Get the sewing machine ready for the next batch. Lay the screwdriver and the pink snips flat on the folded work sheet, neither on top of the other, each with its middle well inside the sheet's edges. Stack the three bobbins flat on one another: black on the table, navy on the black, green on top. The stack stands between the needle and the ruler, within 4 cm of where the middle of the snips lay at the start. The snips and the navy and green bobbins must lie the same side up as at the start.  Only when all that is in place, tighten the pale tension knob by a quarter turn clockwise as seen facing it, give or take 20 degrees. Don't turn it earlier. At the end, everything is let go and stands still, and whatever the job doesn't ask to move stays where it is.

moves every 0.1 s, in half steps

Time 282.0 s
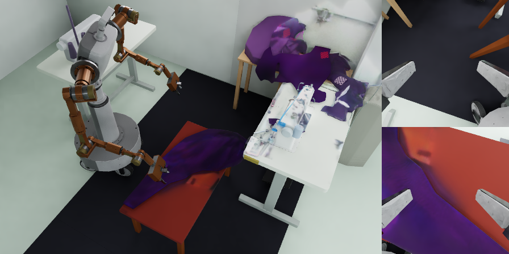C550 R457990553551585489480499402084e336917573 L476999778549587489482498402084e360913804 E500534

L501488516500490500477 B500500502
R493504497 L500478531498480502476
R493504495 L500458555498466502491
R495502497 L501442577500454500500e485498495
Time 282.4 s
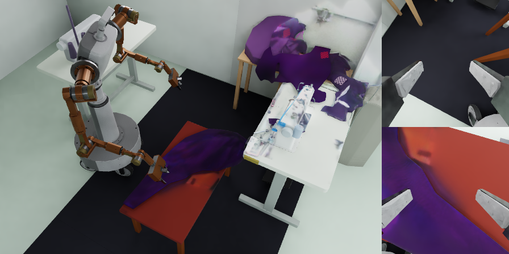C550 R457990553551585489480499402084e336917573 L477991788550587499502498400062e359913801 E500534

R496504499 L501432589498446500500e492498500
R496504499 L499426600498442502500
L502422604500440502500
L503422599498440502500e534510498
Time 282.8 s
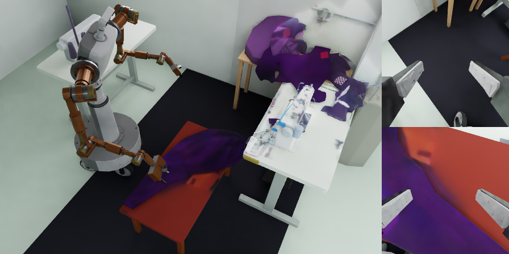C550 R457990553551585489480499402084e336917573 L476975810544587520544498410061e360914799 E500534

L503424599498440502500e547510513
L505420601500440500500
L505420601500440500500
L503422599498440500500
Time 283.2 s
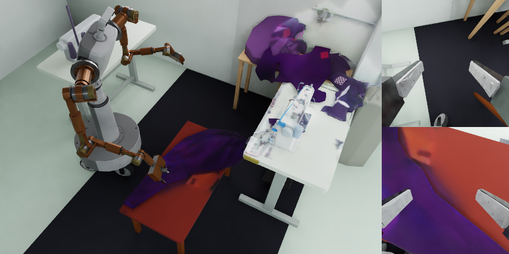C550 R457990553551585488480499402084e336917573 L475958832530588537579499439061e373916799 E500534

L505420601498440500500e599506520
L506422597498442500500e607500528
L507418600498440500500
L507420599498440500500
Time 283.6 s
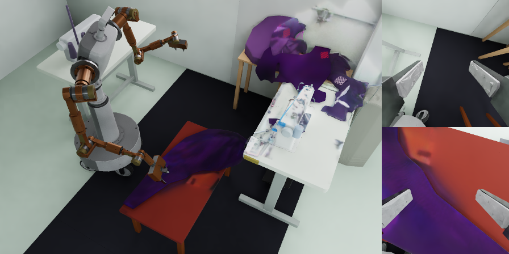C550 R457990553551585488480499402084e336917573 L475941854510588546598499480061e395916805 E500534

L507420600500440500500
L505420601500440500500
L505426591498446500500
L505434580498450500500
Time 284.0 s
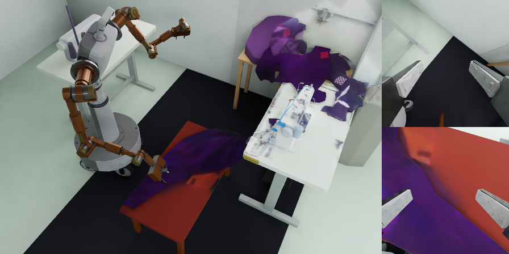C550 R457990553551585488480499402084e336917573 L476925875490588547598500522061e418909814 E500534

L504456554498466500500
L505470536498480500500
L503486516500490500500
hold
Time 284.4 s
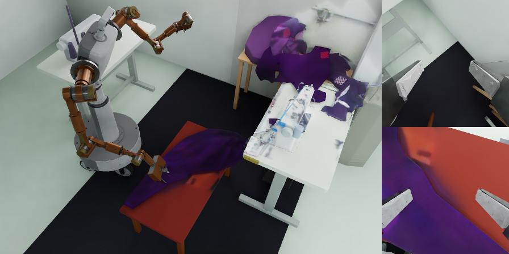C550 R457990553551585488480499402084e336917573 L476919883483588545594500535061e427904819 E500534

L501502496
L501502496
L501504496
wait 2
B505500495
B510500490
B514499485
B518499485
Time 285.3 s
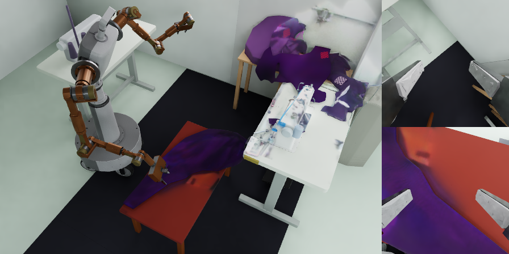C550 R457990551551585488479499402084e337917572 L480919881483588545594500535061e430904817 E500534

B519499482
B519499482
B519498482
B519498482
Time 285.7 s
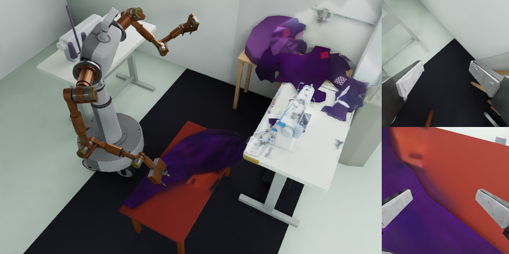C550 R457990546551585486475499403084e338917571 L491919874485588546595500532061e439904813 E500534

B519498482
B519498482
B519498482
B519498482
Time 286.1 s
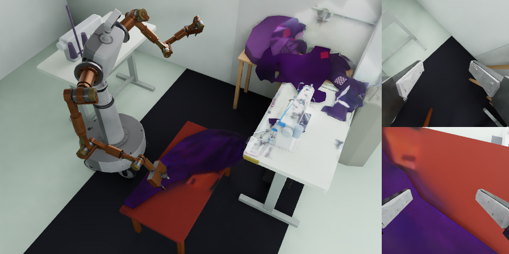C550 R457990540550585485472499404084e338917569 L502919867486588546596500529061e448904807 E500534

B519498482
B519498482
B519498482
B519498482
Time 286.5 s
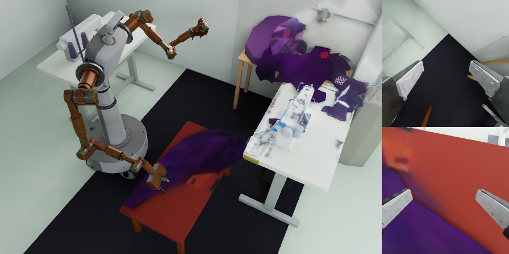C550 R456990534550585483469499405084e339917567 L512919860488588547597500525061e456904802 E500534

B519498482
B520498482
B520498482
B520498483
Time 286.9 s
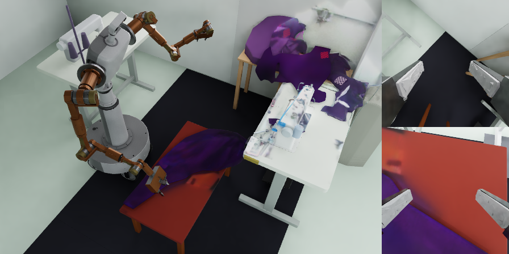C550 R456990528549585481466499406084e339917566 L522919852490588547598500522061e465904796 E500534

B519498483
B519498482
B519498482
B519498482
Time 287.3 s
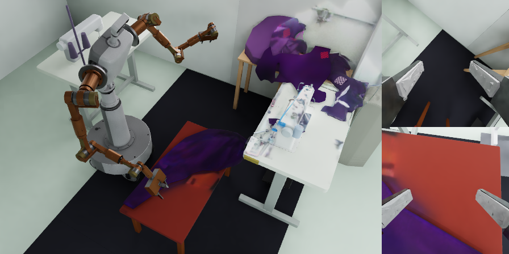C550 R455990523548585480463499407084e340917564 L532919844491588547598500519061e473904790 E500534

B519498482
B519498482
B519498482
B519498482
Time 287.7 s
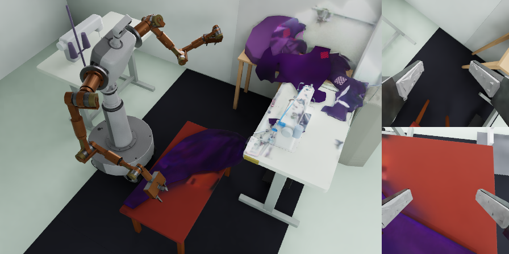C550 R454990517548585478460499409084e340917562 L542919836493588548599500516061e481904784 E500534

B520498482
B520498482
B520498482
B519498482
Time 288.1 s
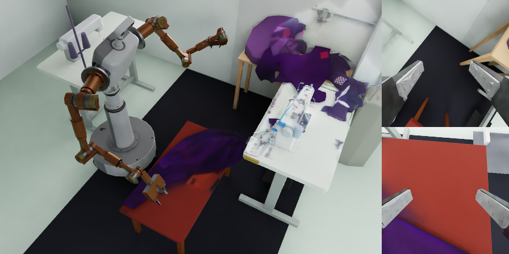C550 R453990512547585476456499410084e341917560 L552919827494588548599500512061e489904777 E500534

B519498482
B519498482
B519498482
B520498482
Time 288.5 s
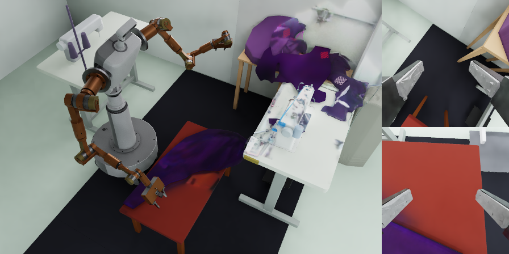C550 R452990507546585475454499411084e341917559 L560919819496588548600500509061e495904771 E500534

B520498482
B520498482
B519498482
B519498482
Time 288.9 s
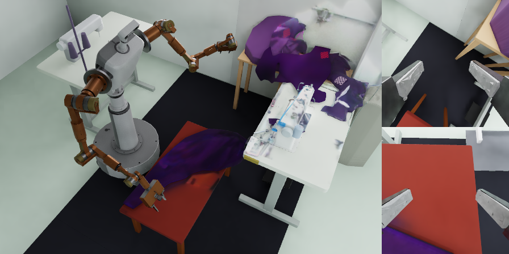C550 R450990500545585473450499413084e341917556 L570919808498588548600500505061e504904763 E500534

B519498482
B519498482
B520498482
B520498482
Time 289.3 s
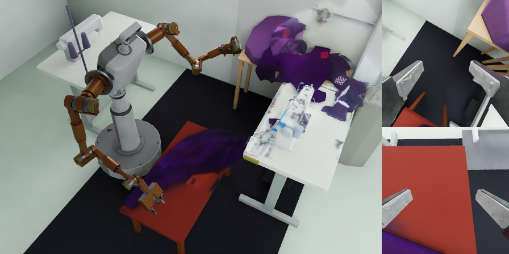C550 R448990495544585472448499415084e341917555 L578919799499588548600500502061e510904755 E500534

B520498483
B520498482
B519498482
B519498482
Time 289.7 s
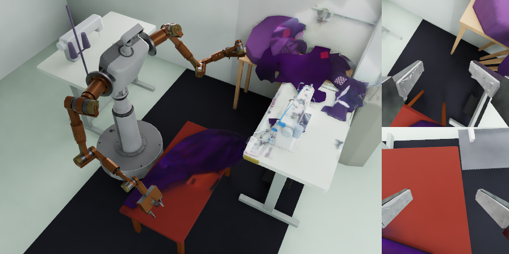C550 R446990490543585470445499417084e342917553 L586919789501588548600500499061e517904748 E500534

B519498482
B519498482
B520498482
B520498482
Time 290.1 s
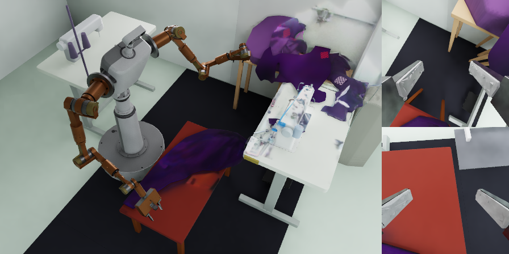C550 R444990484542585469442499419084e341917551 L594919778503588548600500495061e524904740 E500534

B520498482
B520499482
B519499482
B519499482
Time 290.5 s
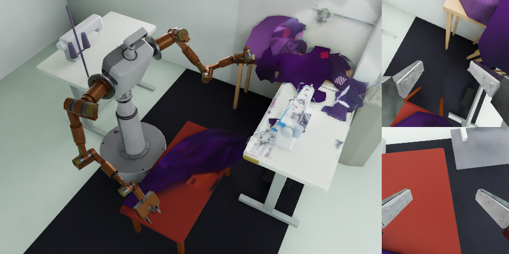C550 R442990479541585467439499421084e342917549 L602919768504588548600500492061e530904731 E500534

B519498482
B519498482
B520498482
B520498482
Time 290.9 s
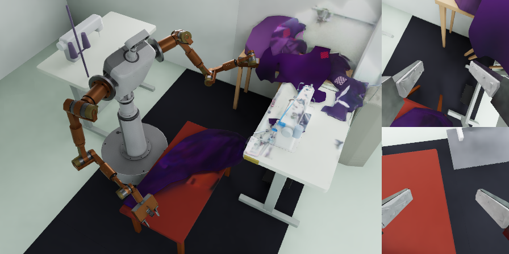C550 R439990474540585466437499423084e341917547 L609919757506588548599500489061e536904723 E500534

B520498482
B520498482
B520499482
B519499483
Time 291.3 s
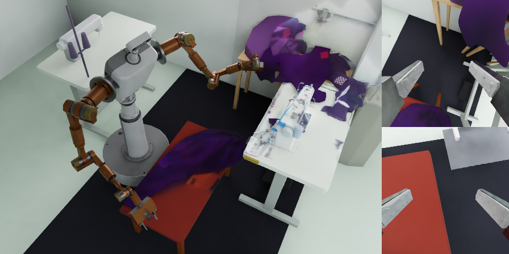C550 R436990468539585465434499425084e341917545 L615919746507588548599500485061e542904715 E500534

B519499482
B519498482
B520498482
B520498482
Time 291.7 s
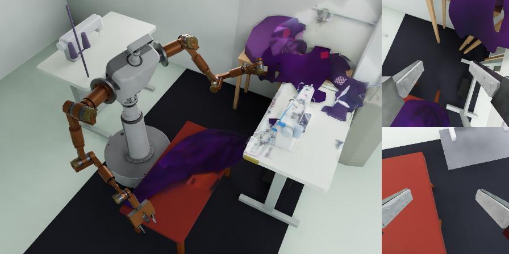C550 R434990463538585463432499427084e341917543 L622919735509588547598500482061e547904706 E500534

B520498482
B520499482
B520499482
B520499482
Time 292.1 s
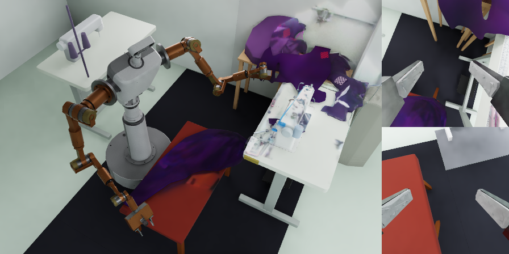C550 R431990458537585462429499429084e341917541 L628919723511588547598500479061e552904697 E500534

B520498482
B519498482
B519498482
B519499482
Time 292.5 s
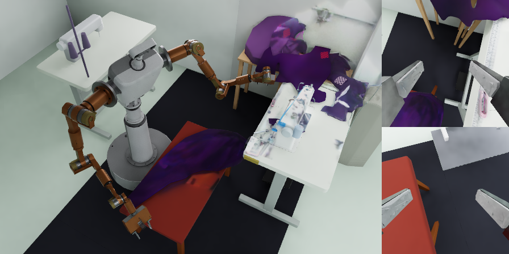C550 R427990453535585461427499432084e340917539 L633919712512588547597500475061e557904688 E500534

B520499482
B520499482
B520499483
B520498483
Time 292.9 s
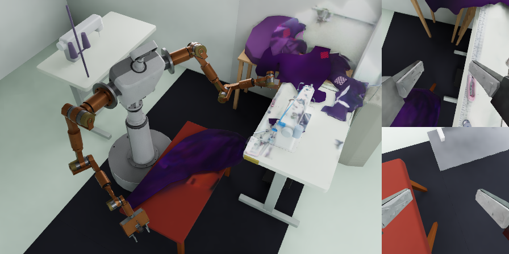C550 R424990449534585460425499434084e340917538 L638919701514588546596500473061e561904680 E500534

B520498482
B520498482
B520499482
B520499482
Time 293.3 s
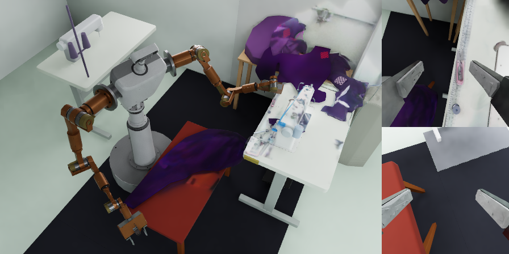C550 R421990444533585459422499437084e340917536 L643919688515588546595500469061e565904670 E500534

B514499487
B509499492
hold
hold
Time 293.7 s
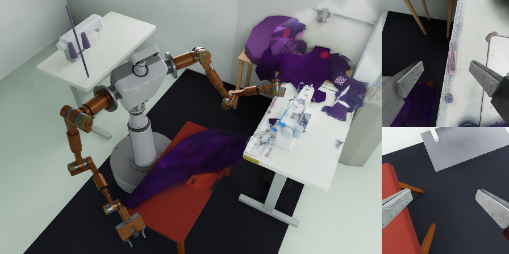C550 R418990442532585458421499438084e339917535 L646919681516588545594500467061e567904664 E500534

hold
hold
hold
E749571
E749571
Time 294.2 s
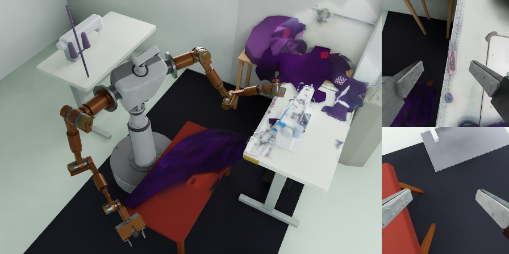C550 R418990442532585458421499438084e339917535 L646919681516588545594500467061e567904664 E509543

E706528
E636502
E564501
E515500
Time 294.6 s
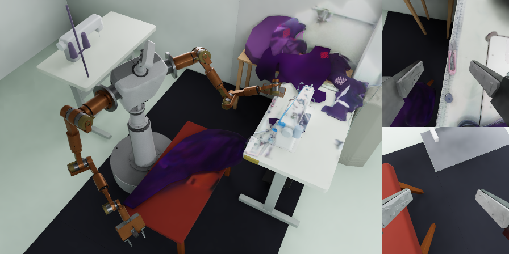C550 R418990442532585458421499438084e339917535 L646919681516588545594500467061e567904664 E550549

hold
hold
L506514500498500500482
L512528501498502500482
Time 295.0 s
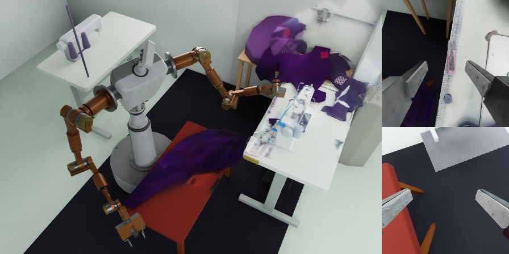C550 R418990442532585458421499438084e339917535 L647921681517588545594499467047e567904664 E550549

L518550503500502500493
L522566505
L518556507500502500500
L512544507
